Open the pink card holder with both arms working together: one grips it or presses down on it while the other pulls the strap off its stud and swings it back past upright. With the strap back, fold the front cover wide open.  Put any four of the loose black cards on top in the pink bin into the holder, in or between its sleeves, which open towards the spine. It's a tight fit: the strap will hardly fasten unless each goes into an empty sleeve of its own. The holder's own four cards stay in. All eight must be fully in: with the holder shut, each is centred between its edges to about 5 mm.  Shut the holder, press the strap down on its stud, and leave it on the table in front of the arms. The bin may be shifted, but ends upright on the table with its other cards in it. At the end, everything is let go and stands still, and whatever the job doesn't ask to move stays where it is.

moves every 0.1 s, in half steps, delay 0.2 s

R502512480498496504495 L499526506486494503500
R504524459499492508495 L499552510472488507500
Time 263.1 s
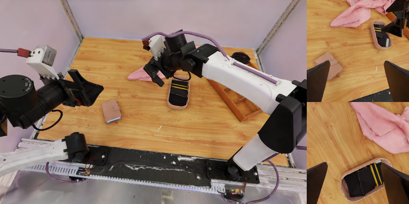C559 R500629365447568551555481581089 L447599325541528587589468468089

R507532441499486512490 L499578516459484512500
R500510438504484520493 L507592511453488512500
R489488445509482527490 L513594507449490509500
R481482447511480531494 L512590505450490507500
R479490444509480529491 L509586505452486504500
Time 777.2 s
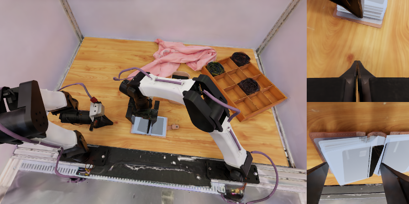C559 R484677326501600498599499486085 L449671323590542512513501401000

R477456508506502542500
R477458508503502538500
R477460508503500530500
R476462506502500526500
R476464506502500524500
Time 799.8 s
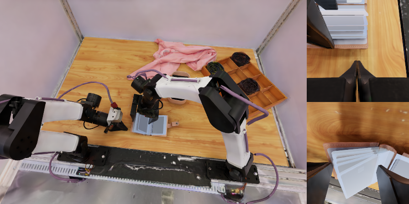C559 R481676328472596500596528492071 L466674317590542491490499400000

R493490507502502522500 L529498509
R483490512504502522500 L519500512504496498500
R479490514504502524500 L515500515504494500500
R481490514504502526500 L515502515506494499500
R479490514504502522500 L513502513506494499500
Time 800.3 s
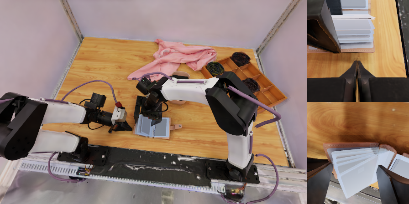C559 R484675326466594500594533492071 L471674317591540489490497401000

R479492514504502518500 L513500513506496499500
R477492514505502512500 L513498513506494499500
R477494514505502512500 L511498515506496499500
R477494516505502510500 L509498513508496499500
R477494516505502510500 L505500514508496499500
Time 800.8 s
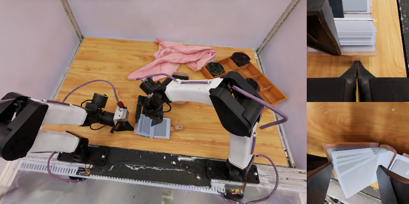C559 R484675326462592500592538492071 L473673317591540490490496401000

R477494514505502510500 L503500512508496501500
R477494514505502510500 L501500512508496501500
R479494514505502510500 L501500512508496499500
R491498507 L503498512508498499500
L503498510506498499500
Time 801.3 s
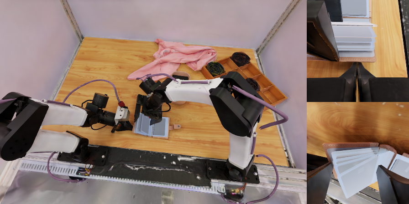C559 R482674328458591503590542493071 L473674318591541491492497400000

L503496508
R502502498 L503496506
R502502498 L502496504
R502502498
R502502496
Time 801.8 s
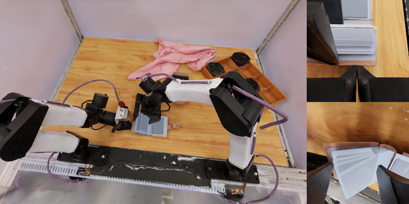C559 R481674328457590503590543493071 L473674318591541493493499400000

R502502496
R502502496
hold
hold
hold
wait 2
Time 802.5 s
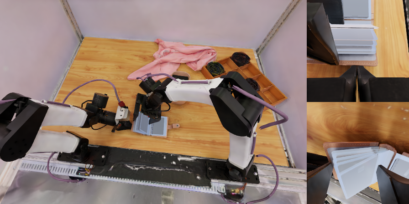C559 R481674328457590503590543492071 L473674319591541493493499400000

R502500500498500498504
R502498500
R504496500500500500511
R502492502502498500509
R514468505504500500506
R526448504
R556408501
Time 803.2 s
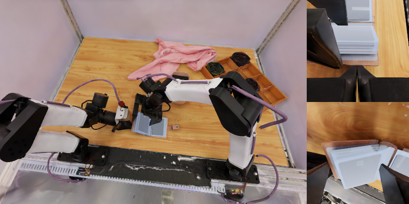C559 R481674327457590501590543491082 L474673319591541493493500400000

R579370503506498499500
R567384504508498501500
R546424500508494499500
R524472494506492497500
R513498491502492496500
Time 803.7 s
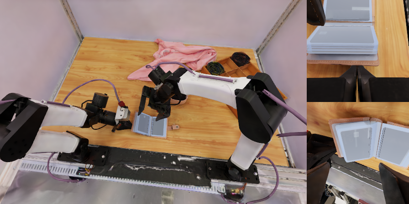C559 R491658329456590503589544487082 L474673319591541493493500400000

R509498493504492496500
R508498497504492498500
R506498499506494497500
R504496502506496499500
R502496502
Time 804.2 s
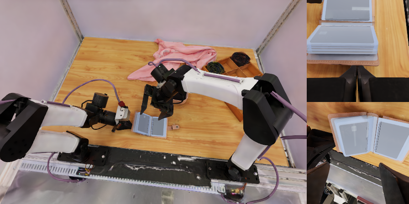C559 R492658327457590501590542490082 L474673319591541493493500400000

R500496502
R500496502
R500496502
R500496502
hold
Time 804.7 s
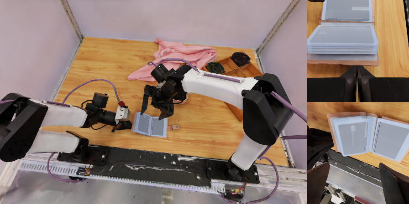C559 R492658327458591501590542491082 L474673319591541493493500400000

hold
hold
R500504500
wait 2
R528504495508490501495
R557504491516478505495
R559500491516478505500
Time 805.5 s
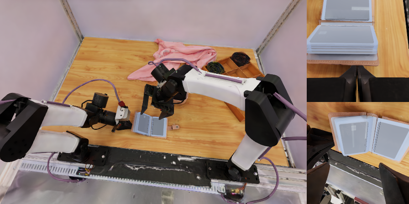C559 R493657327457590502590543492081 L474673319591541493493500400000

R564494498525472508493 L506494499
R561494505529466511493 L512486499
R568506496531458511489 L520476498
R568508494533454511494 L524466502
R556506497535452513490 L529458505
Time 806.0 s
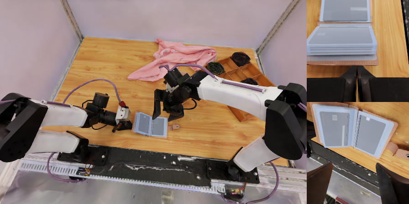C559 R507659323456589507589543512070 L475672318591540491490499400000

R548508498535450515494 L531456509500494504500
R540510500535450515489 L541460508498492504500
R536512501535450515493 L549464510499490506500
R528514501535450515489 L557478509499488506500
R524514502535448515494 L566484516502484504500
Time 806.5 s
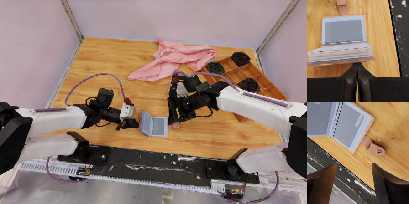C559 R519661321449585512581542542054 L483664315591539486486499401000

R516512503535448515490 L571496530506482501514
R512512505535448515494 L572504542506482499514
R508512503535450515489 L565506556510482497540
R504510504536452517493 L558502565512482495530
R498506504527462514495 L543494558513484493521
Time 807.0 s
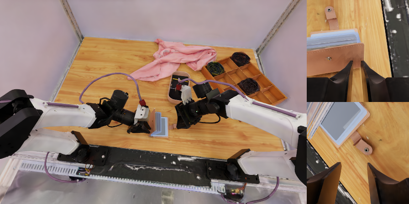C559 R525665320442581513564535569041 L494666313589543483485493401022

R495504507528462516500 L533494555513486493527
R493502509528460516500 L525496550513488493524
R495502507521466514500 L520496546513488493517
R494502503523464514500 L516504543512488495506
R492502503525462514500 L510508539512488497505
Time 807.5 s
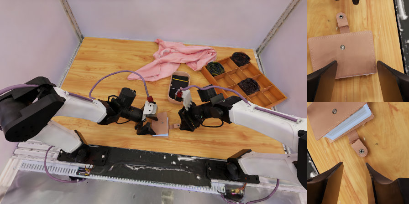C559 R526668320436576513547525585037 L500667318590542485486495401065

R492502501521468512500 L507508537510488497500
R492502501523466514500 L503512536510488499500
R490500503528462516500 L503512534510488499500
R490498501521468514500 L501510532510488499500
R488496501523464514500 L499514530510488499500
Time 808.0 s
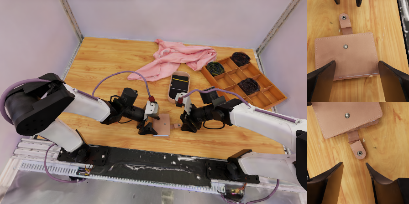C559 R527669320432572511530513594037 L501668319590541485486496401070

R486492501526462516500 L497518528508488501500
R488494501519468514500 L494518527508486501500
R490496497511478511500 L492518523506486503500
R490494497503486510500 L490518521505486506500
R492496497499490510500 L490518519505488506500
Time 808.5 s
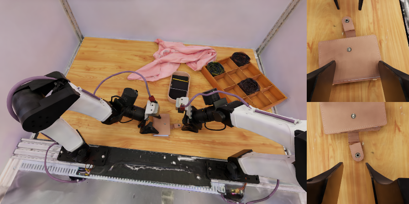C559 R526669321428569509513501599037 L503668320591538486486498401070

R492496497497494508500 L488518519505488506500
R491496495497494508500 L488518519505488506500
R491498495495496507500 L488516519505488506500
R494500497496498504500 L489516515503488506500
L489516515501490506500
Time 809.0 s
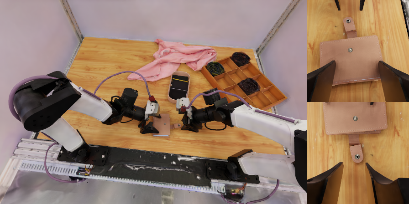C559 R526669321426567507510500600037 L503669321592538487486499401070

L489514511501492506500
L489514509499492506500
L491514507499494506500
L490514505497494506500
L490514503497496506500
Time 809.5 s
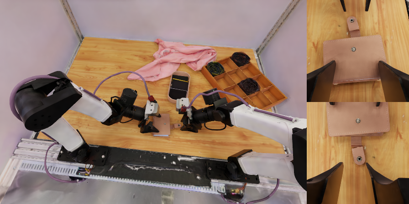C559 R525669320425566506509501600037 L503669322592538490489501401070

L490514503497496506500
R496506504500490500500 L490514503499496506500
R491512509500482500500 L490514503499496506500
R487514511500478500500 L490514503497496506500
R487504511502480502500 L490514503497496506500
R487498507504482504500 L490514503497496506500
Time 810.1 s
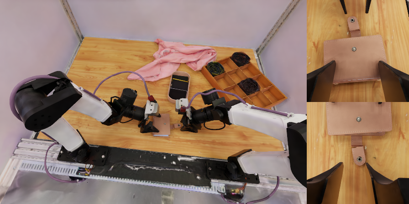C559 R525672321425567501505504600037 L503669322592538490489501401070

R488500503502484502500 L490514503497496506500
R488506501500484502500 L492514503499496506500
R488508499500484500500 L492514503497496506500
R490504497500488502478 L492514503497496506500
R492498497500490502478 L490514501497496506500
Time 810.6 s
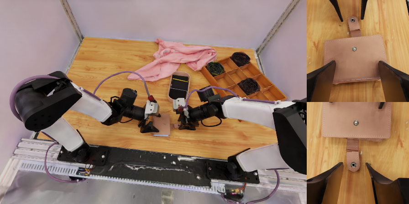C559 R523674323425566496497502600037 L503669322592538490489501401070

R494492499500494502484 L492512503499496506500
R494492501502494502495 L492514501497496506500
R492492501502494502495 L492514501497498506500
R494492503502494502495 L492512501497498506500
R494492503502496502505 L492512499497498506500
R494492501 L492514499497498506500
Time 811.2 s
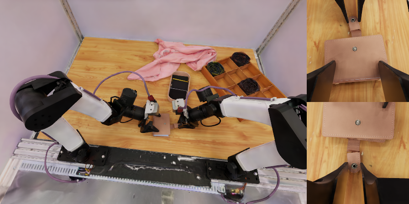C559 R523674322425566495495503600020 L502669322592538490489501401070

R494492501 L492512499499498506500
R494494501 L492514499497498506500
R494494501 L492514499499498506500
R494494501 L492512499499498506500
R494494501 L492514499497498506500
R494494501 L492514499497498506500
R496494500 L492512499497498506500
R496494500 L492512499499498506500
R496494500 L492514499497498506500
R496494500 L492514499497498506500
R496494500 L492514499497498506500
R496496500 L492514499497498506500
R496496500 L492512499499498506500
R496492500502498502508 L494520499499498506500
R496490500 L494528499499498506500
R494482501500500502500 L494528499497498506500
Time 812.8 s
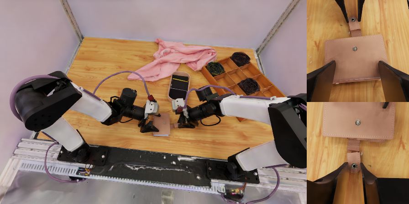C559 R523674323425566494494502600020 L502669323592538491490501401070

R492478501498504502500 L494526499497498508500
R490478501498508500500 L492526497497498510500
R490482501496510500500 L491526495497498512500
R492488501494514497500 L491526495497498510500
R498494502489518495500 L491526495497498512500
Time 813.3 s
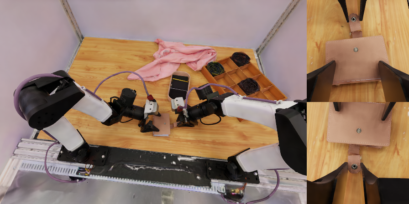C559 R520668323423564495491497600021 L503669323593536491490501401070

R500500502489520493500 L491526495497498512500
R502502502487522491500 L491526495497498512500
R504506502487524491500 L491526495497498512500
R504504504487524491500 L491526495497498512500
R502504504487524491500 L491528495497498512500
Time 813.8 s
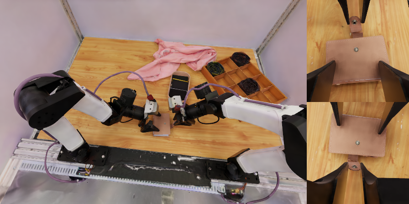C559 R516665322422563496492496600020 L503669323593536491490501401070

R505506506489524491500 L491528495497498512500
R507508505489522491500 L491528495497498512500
R511508507489520493500 L489528495497498512500
R513510507489518493500 L489528495497498512500
R513510507489518493500 L489528495497498512500
